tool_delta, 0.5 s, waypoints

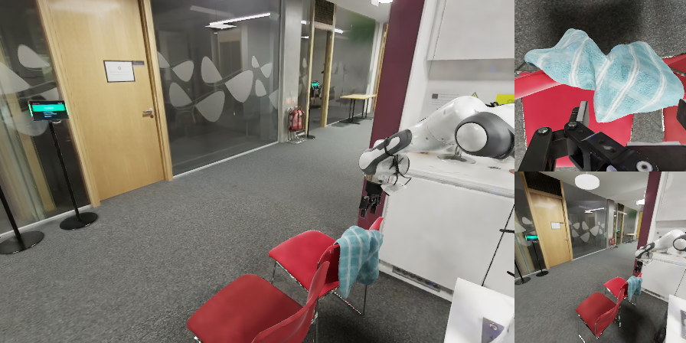R 489 617 1015, -11 99 -9, -75 -14 -65, 88. Camera 1498, 0 37 93, 100 1 0

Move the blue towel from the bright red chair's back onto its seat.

R481483509496500499500
